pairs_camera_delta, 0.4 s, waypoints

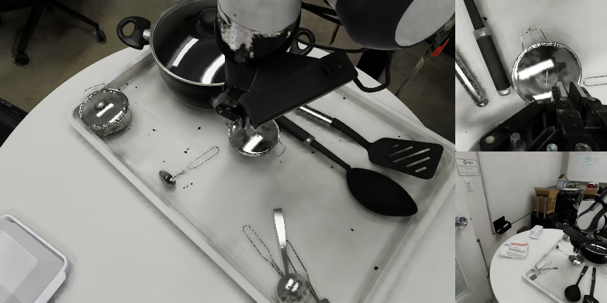R 35 -54 514, 1 48 88, -88 43 -22, 11. Camera 536, -1 -46 -89

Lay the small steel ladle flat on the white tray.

position x=-31 y=+13 z=-4 rotation rx=+1.1 ry=-13.2 rz=-24.7 grip=+1
